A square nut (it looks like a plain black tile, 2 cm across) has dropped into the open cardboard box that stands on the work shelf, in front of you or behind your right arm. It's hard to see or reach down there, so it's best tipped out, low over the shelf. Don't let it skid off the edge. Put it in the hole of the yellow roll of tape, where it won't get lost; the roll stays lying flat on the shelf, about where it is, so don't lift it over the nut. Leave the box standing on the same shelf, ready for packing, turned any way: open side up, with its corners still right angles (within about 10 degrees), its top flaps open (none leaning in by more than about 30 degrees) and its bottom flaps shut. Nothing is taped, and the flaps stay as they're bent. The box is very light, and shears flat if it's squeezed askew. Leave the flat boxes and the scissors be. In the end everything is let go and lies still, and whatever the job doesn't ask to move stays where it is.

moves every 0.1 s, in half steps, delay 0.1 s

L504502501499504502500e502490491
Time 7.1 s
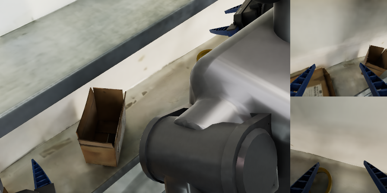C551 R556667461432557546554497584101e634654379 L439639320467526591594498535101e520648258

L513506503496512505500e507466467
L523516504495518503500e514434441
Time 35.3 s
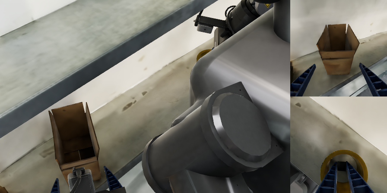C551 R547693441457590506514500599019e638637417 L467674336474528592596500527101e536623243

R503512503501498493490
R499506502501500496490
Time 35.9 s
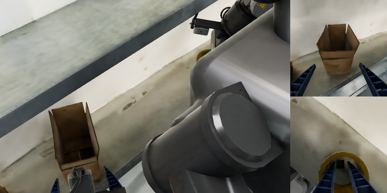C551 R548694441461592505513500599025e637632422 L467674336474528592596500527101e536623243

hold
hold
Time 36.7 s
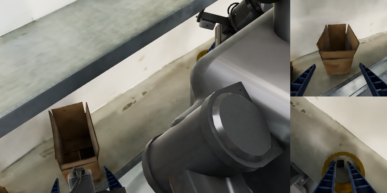C551 R548686441447584507512500599025e646627416 L467674336474528592596500527101e536623243

R527460497505502528500
R522470496502504523520
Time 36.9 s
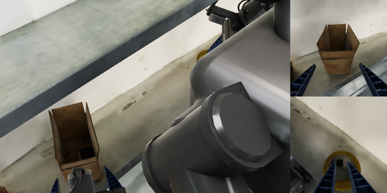C551 R550681441438578508512499599025e652624409 L467674336474528592596500527101e536623243

R520478499501504517520
R508486499501502508511
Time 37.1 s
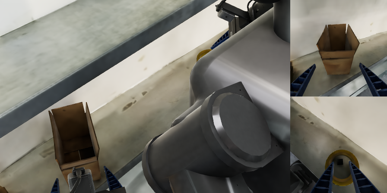C551 R551679441433574509513499599043e656623404 L467674336474528592596500527101e536623243

R504498501
hold
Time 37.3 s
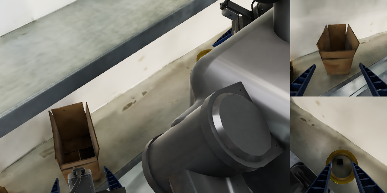C551 R552678441433573510514499599044e656623402 L467674336474528592596500527101e536623243

hold
hold
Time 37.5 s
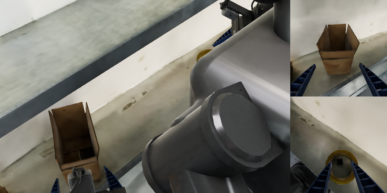C551 R552678441433573510514499599044e656623402 L467674336474528592596500527101e536623243

hold
hold
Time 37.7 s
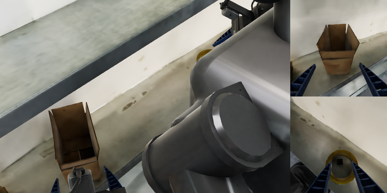C551 R552678441433573510514499599044e656623402 L467674336474528592596500527101e536623243

hold
hold
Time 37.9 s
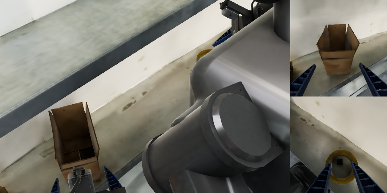C551 R552678441433573510514499599044e656623402 L467674336474528592596500527101e536623243

hold
hold
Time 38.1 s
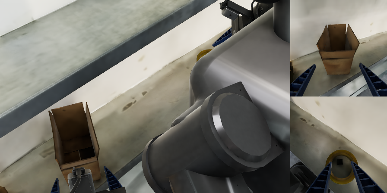C551 R552678441433573510514499599044e656623402 L467674336474528592596500527101e536623243

hold
hold
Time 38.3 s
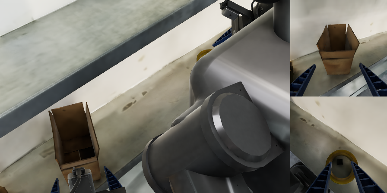C551 R552678441433573510514499599044e656623402 L467674336474528592596500527101e536623243

hold
hold
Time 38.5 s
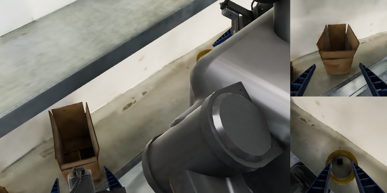C551 R552678441433573510514499599044e656623402 L467674336474528592596500527101e536623243

done
